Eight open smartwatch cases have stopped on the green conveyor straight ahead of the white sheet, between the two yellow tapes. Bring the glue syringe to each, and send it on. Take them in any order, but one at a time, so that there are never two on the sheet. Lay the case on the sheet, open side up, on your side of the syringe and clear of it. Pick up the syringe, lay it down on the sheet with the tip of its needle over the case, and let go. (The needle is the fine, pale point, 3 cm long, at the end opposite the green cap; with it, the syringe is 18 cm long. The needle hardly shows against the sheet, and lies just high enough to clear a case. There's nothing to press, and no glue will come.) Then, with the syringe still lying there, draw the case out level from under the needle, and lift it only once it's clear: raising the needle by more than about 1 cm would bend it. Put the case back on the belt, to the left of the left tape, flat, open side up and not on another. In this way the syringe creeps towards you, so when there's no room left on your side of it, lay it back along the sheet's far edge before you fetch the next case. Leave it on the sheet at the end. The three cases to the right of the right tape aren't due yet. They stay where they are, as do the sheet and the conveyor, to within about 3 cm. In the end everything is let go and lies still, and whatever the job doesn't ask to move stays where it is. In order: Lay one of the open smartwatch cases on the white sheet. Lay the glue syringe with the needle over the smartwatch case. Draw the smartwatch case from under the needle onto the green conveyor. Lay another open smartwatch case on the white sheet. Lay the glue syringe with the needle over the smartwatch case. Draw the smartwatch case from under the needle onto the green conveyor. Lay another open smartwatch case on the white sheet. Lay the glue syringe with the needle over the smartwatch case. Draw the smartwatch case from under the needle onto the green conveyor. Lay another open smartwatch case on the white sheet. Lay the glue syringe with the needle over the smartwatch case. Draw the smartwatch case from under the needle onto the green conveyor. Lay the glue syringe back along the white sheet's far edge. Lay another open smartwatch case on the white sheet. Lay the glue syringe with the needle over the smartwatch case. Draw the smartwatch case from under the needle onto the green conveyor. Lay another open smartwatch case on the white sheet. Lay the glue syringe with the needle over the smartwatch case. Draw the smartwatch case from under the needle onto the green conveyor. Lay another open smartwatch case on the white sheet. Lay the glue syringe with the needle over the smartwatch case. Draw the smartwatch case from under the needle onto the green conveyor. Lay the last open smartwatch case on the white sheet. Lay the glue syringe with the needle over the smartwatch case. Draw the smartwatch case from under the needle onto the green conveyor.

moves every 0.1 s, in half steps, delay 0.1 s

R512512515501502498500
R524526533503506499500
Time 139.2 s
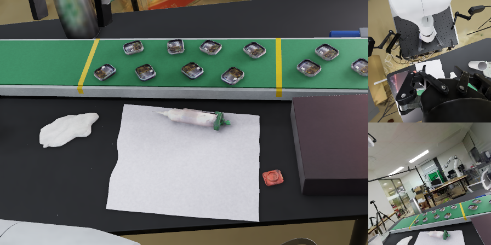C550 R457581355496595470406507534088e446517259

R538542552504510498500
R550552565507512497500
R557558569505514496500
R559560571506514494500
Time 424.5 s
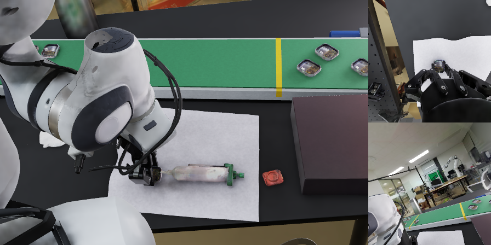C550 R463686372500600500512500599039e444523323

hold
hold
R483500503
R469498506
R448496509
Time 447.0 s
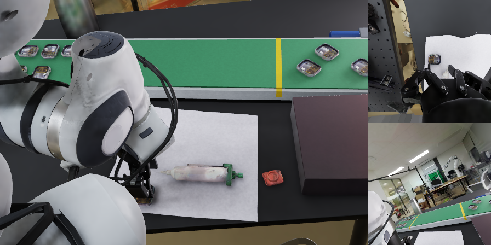C550 R465679363503600501509499600061e447517310

R588480516497508505505
R591490522496506502506
R591498530
R571502526494500498500e470514548
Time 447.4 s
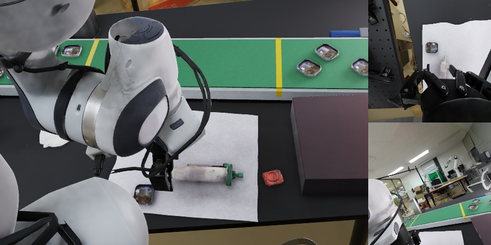C550 R476675364499600502513498599067e454516306

R565518522492500497500e458524570
R557528519492500497500
R554534520492498494500
R545534516492498494500
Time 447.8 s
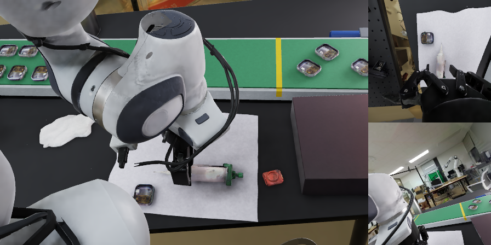C550 R484675367498600503515497599068e452517310

R532536514491498496500
R519538511492498497500
R512536511493498500500
R511536509
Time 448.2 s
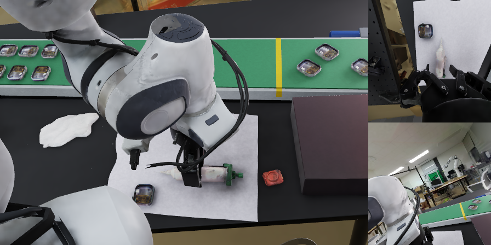C550 R487679367500600502514499599068e449520317

R512534511
R509534511
R509534511
R508528510
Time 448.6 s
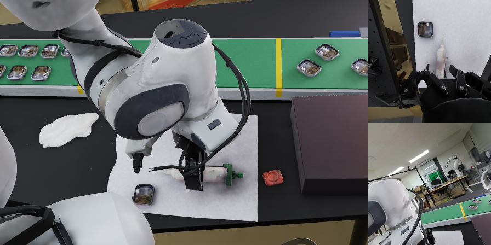C550 R488682367500600501514499599068e449522322

R508522510
R508518510
R508514510
R508514510
